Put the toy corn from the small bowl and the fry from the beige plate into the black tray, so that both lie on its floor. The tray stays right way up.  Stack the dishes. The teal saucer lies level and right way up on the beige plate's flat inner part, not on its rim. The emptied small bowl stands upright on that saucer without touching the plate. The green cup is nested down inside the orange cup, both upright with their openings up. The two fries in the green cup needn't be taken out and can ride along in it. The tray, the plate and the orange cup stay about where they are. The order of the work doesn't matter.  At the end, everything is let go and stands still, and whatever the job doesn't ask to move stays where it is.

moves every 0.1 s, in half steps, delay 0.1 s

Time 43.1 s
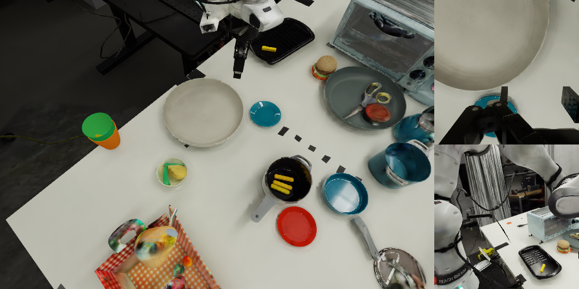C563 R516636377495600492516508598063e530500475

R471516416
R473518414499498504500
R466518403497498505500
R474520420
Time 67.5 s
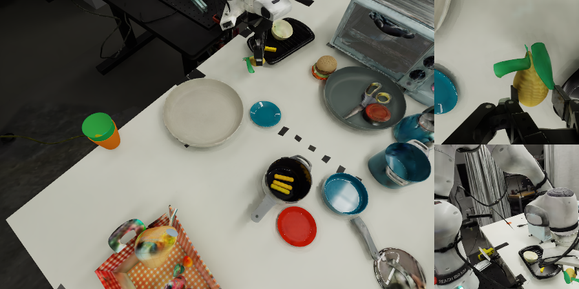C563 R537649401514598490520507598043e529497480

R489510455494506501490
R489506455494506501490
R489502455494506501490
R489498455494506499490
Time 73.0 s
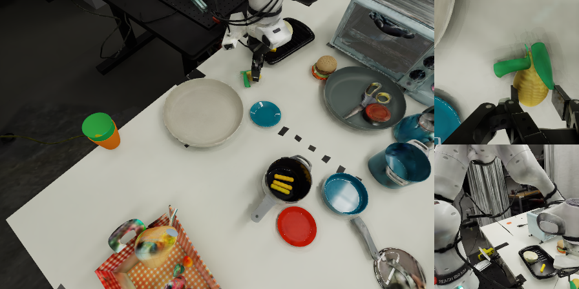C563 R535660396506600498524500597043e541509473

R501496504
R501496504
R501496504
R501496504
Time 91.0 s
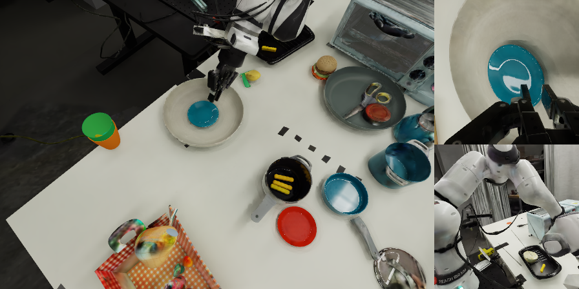C563 R498653366462582456555558560022e555529468

R550428570520502483513
R561446588524504480500
R563464598527504477500
R543478576520506483500
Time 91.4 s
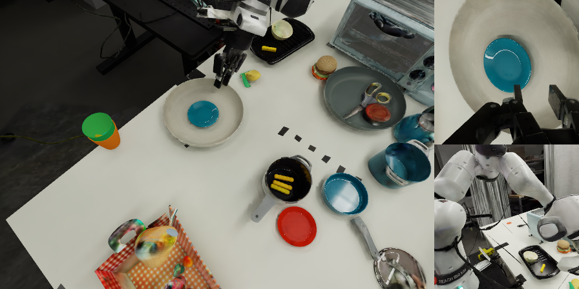C563 R505643373469587463557549566036e556521481

R543482574520506483500
R545486575522506482500
R553486582526506479500
R542486564519506485500
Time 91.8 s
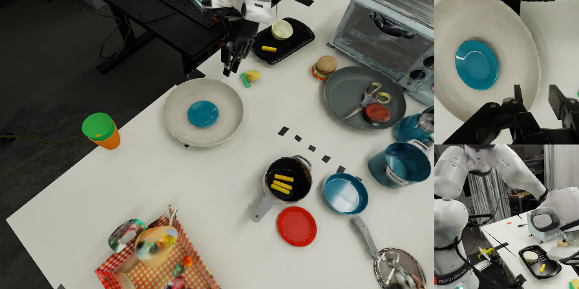C563 R513642385478594473561534571036e553513489

R547486567519506485500
R551488574521506485500
R557488583524508482500
R542488564519508487500
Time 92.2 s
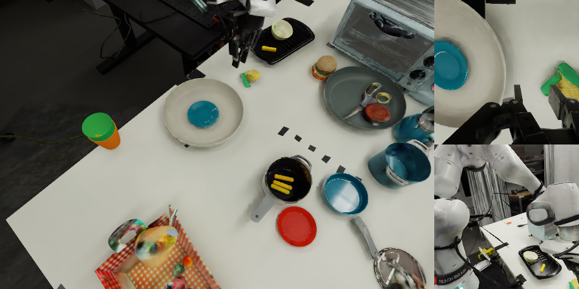C563 R519642392486597481563524574036e549507493

R543488566519508485500
R546490571521506485500
R553488580524506482500
R542488562519508487500
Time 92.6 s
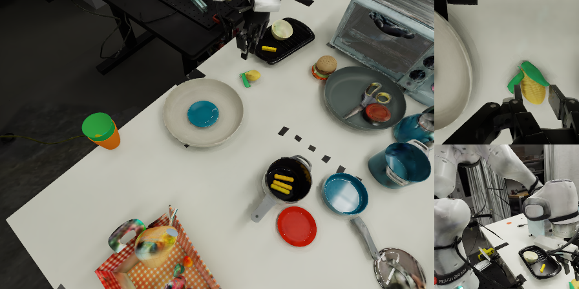C563 R527642402495599490564511576036e544503496

R543488566521508487500
R546488569523508486500
R553490580525506486500
R538488561520506489500
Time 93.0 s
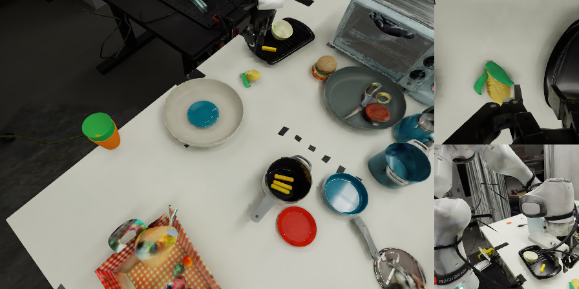C563 R534642411504600500565497576036e539498498

R540490564520506489500
R542490570524508488500
R550492578528508487500
R536492561520508491500
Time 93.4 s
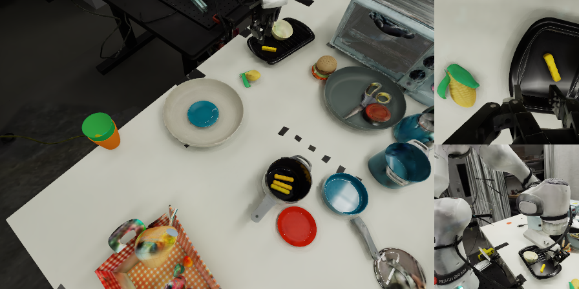C563 R543642422514598511563483576036e533494498

R534492555519508493500
R530494554519508493500
R531496552519508493500
R528498549517508496500
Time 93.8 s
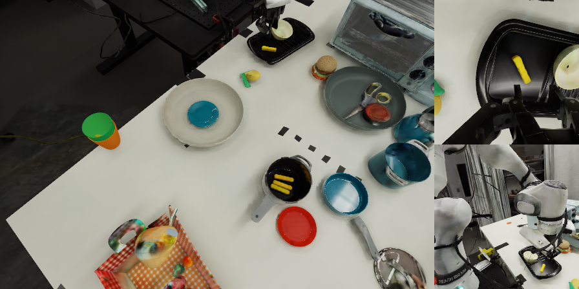C563 R548642429520596518561474575036e529492498

R519498535512508499500
R515504529511510502500
R512506524507510504500
R512510522507510504500
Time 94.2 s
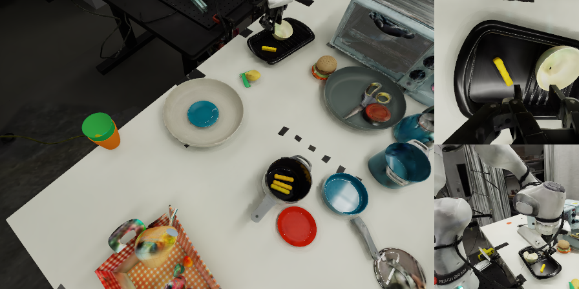C563 R552642433523595522559468574036e526491497

R507510521505510505500
R503508514506510507500
R496512507504508507500
R492516502504508507500
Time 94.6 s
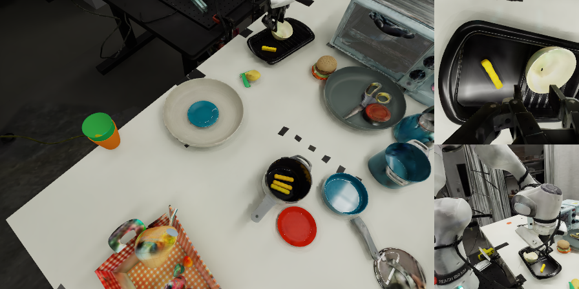C563 R554643437525594523559466573036e527491497

R489520498504508507500
R486516495502508508500
R485512491500506510500
R485510491500504510500
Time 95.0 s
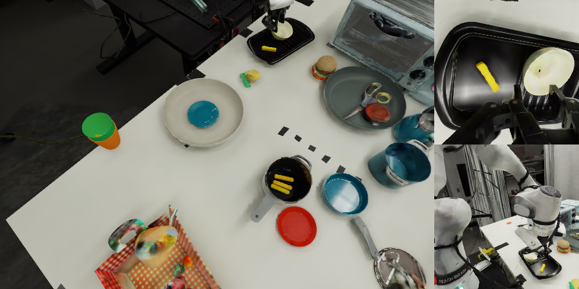C563 R555644438526594524560465572036e528492497

R487508491500504510500
R487508491500504510500
R487508489500504508500
R487506491500504508500
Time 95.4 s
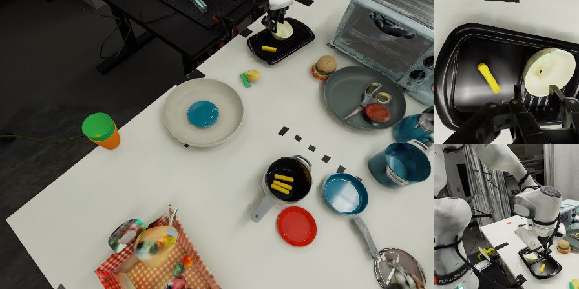C563 R554645438525594524561466572036e528492497

R492504494501504506500
R497502497503504503500
hold
hold
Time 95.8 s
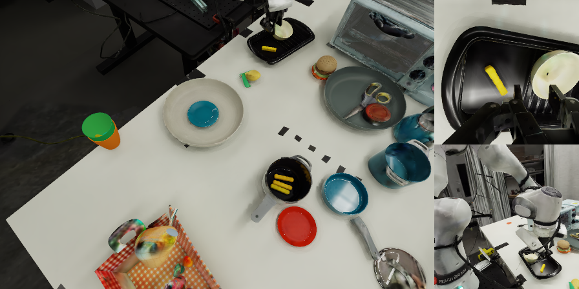C563 R553646436522595523562468571036e531493498

hold
R502496501
R500496502
R500496502
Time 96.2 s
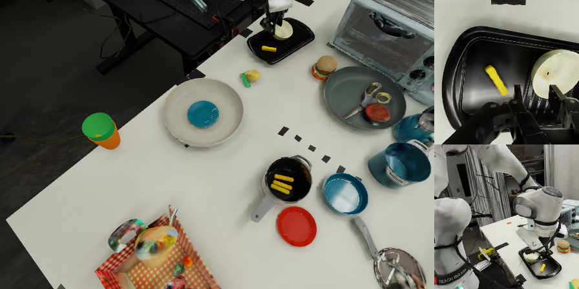C563 R553646436522595524563468571036e532494498

R503498503
R503498503
R503498503
R503498503
R503498503
R503498503
hold
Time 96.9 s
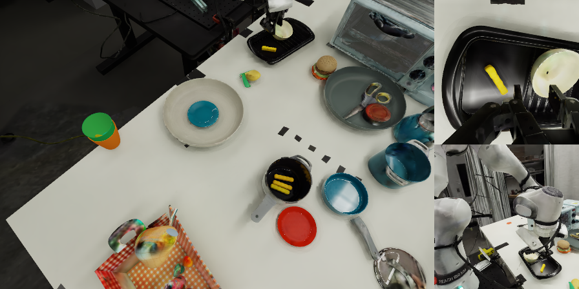C563 R553645436523594524563467570036e532494498

hold
R497502503
R496502501
R494502501
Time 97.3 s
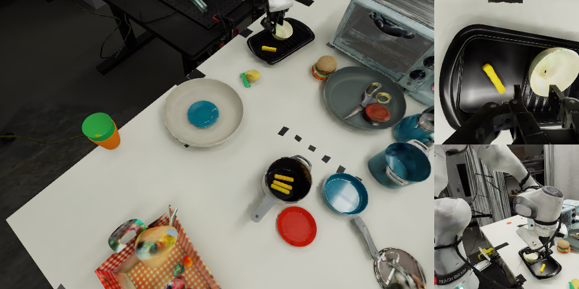C563 R554645436523594524563467570036e531493497

R496502501
hold
hold
hold
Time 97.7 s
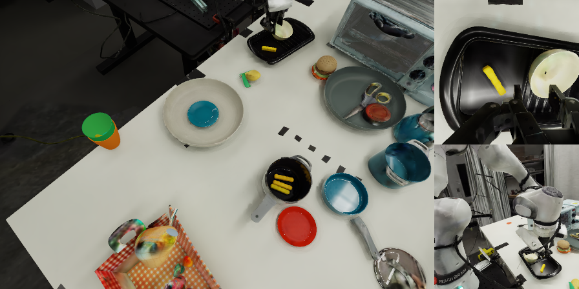C563 R553645437523594524563467570036e531493497

hold
R500512508
R500526518
R503538522
R502546518
R498546509
R496542499495498505500
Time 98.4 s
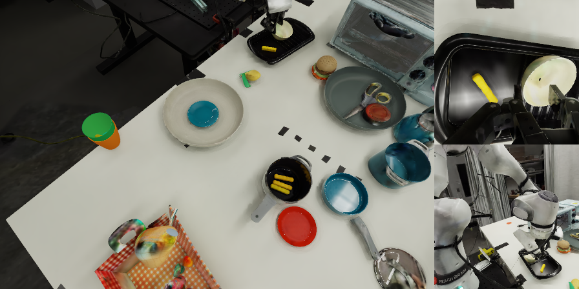C563 R555649441524594525563465569036e533494497

R495538495495498505500
R498536492
R499528488
R501526485
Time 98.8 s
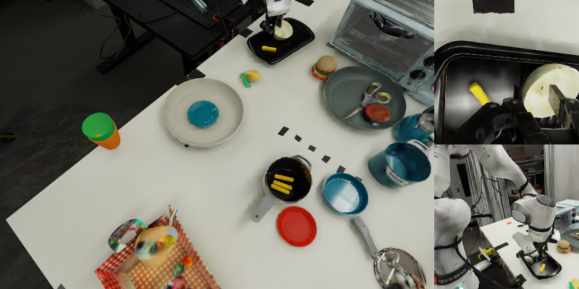C563 R555653443523594525563466569036e537497498

R501528485
R501524487
R499524488
R500524490
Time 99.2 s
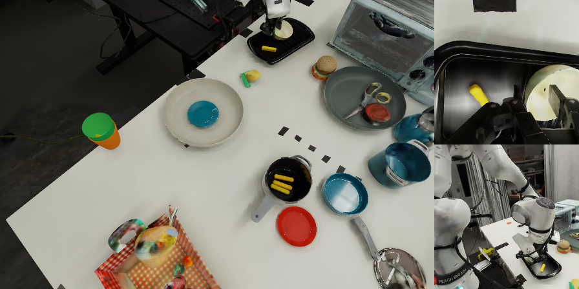C563 R555655443523594525563466570036e539498498

R502520489
R501518487
R499514488
R499514488
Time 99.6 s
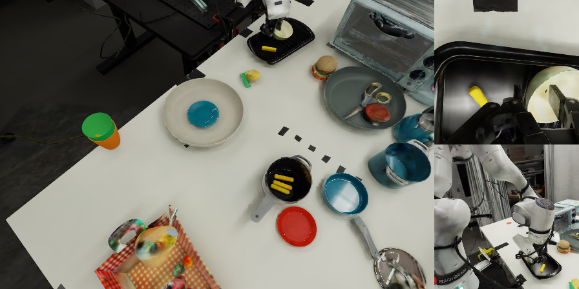C563 R555656443522594525563467570036e540499498

R499514488
R499514488
R498512490
R499510494
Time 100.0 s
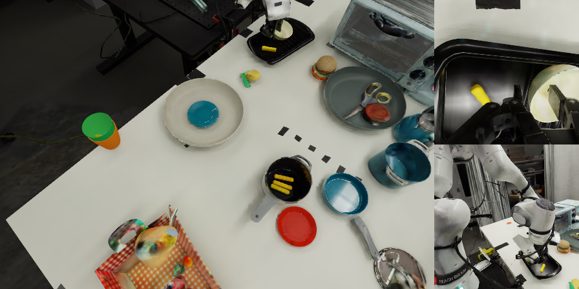C563 R555656442522595524563467570036e541500497

R500506498
hold
hold
R503496503
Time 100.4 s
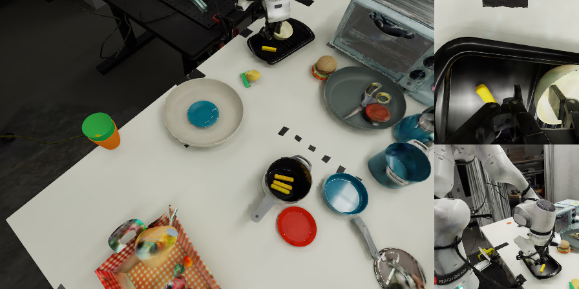C563 R555658441521595523563469571036e543501497

R503496503
R503496503
R502496501
R502496501
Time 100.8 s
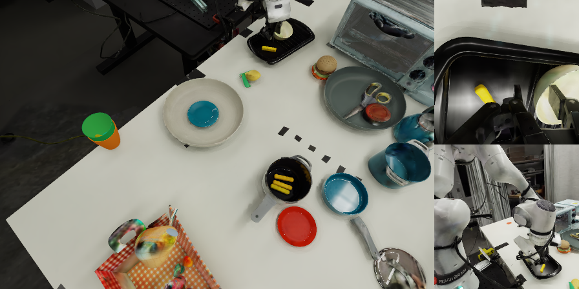C563 R555658441521595523563468571036e543501497

R500496500
R500496500
R500496500
R500496502
R500496502
R500496502
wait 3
R499500504
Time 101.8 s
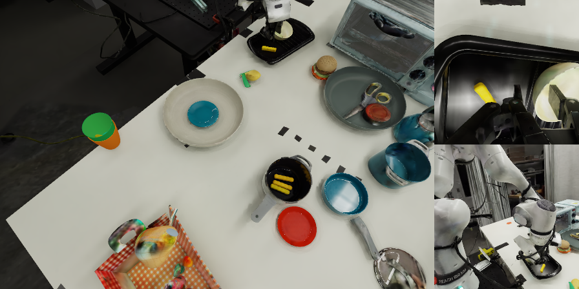C563 R556657441522595523563468570036e543501497

R497500503
R497502503
R497502503500500500465
R499500502500500500465
R499500502500500500468
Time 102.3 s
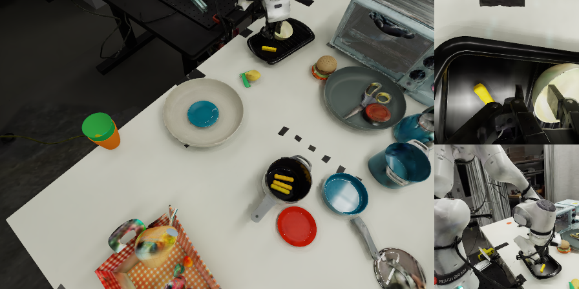C563 R555657442522595524563468570028e543501497

R500500500500500500477
R500500500500500500486
R500502500500500500494
R496504501
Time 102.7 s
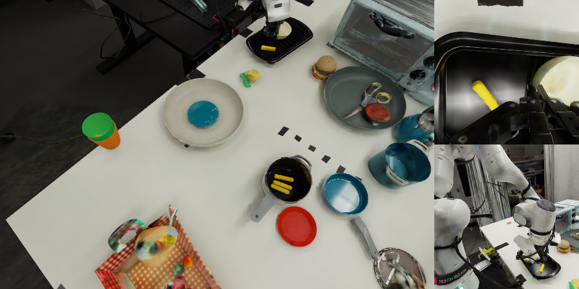C563 R556657442523594524563467570005e542501497

R496504501
R496504501
R498502499
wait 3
R500484498
R500464498
R482436478
R469412458
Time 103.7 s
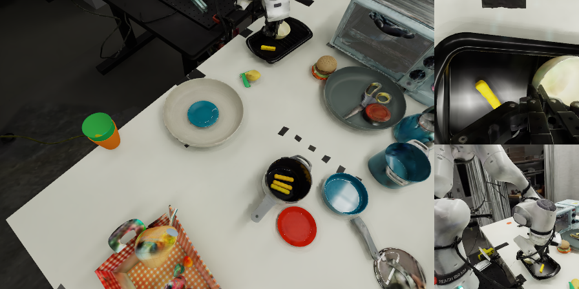C563 R553655440521595524562468572005e540499497

R461420444
R458436438503506495496
R456456439505506497496
R468472454504504499496
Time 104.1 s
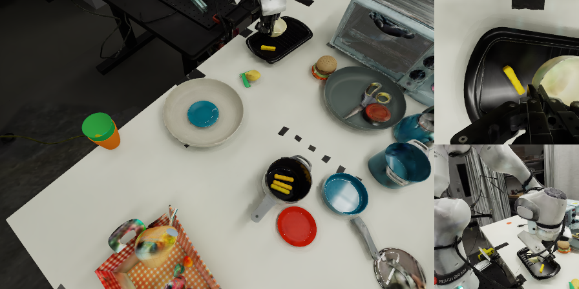C563 R547646432522595523562469572005e533495495

R468480444
R463484435
R454486423
R459490434
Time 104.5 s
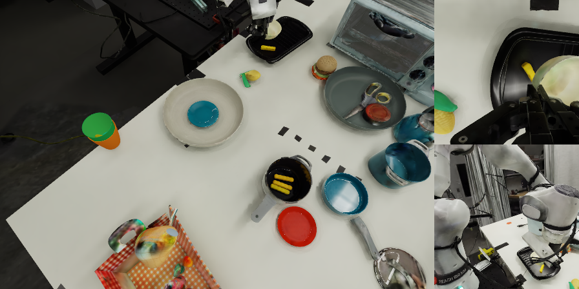C563 R540644425523595523563467570005e531494491

R456494430
R456498429
R449500420503496505496
R459500434503496505496
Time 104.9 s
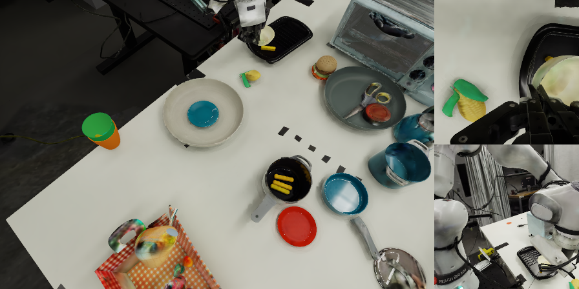C563 R533642415525594522563467570005e533497485

R456500430503496505496
R454502429503496505496
R449502420503496505496
R457502434503496505496
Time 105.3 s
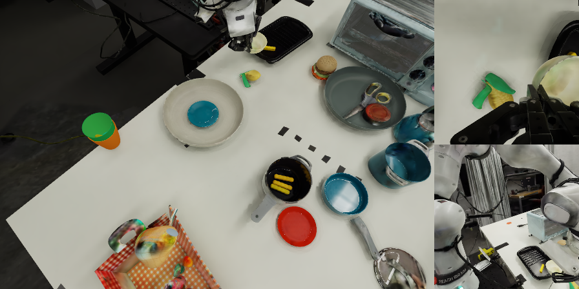C563 R526642406525594522564467570005e535501479

R454502431503496505496
R454502429503496505496
R449502420503496505496
R459502434503496505496
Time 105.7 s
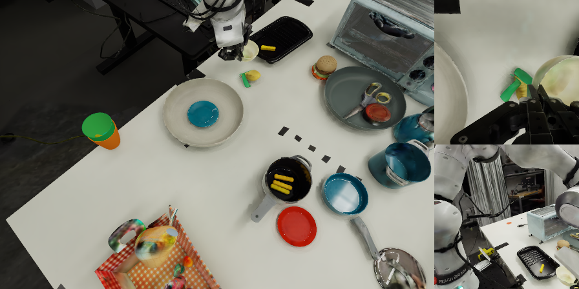C563 R518642397525594522564467570005e535505471

R456502430503496505496
R454504429505496505496
R449504420505494505496
R459504434505496505496
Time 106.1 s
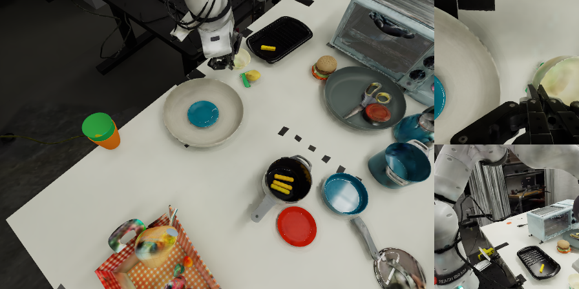C563 R511642387525595521564468570005e534510464

R457504432505496505496
R454506429505496505496
R450504422505494505496
R459504434505494505496
